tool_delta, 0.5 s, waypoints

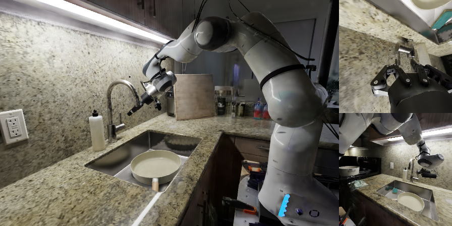R -242 233 970, -77 64 -7, 6 -3 -100, 52. Camera 384, 0 23 97, 100 1 0

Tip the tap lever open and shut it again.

R479488555499502502499
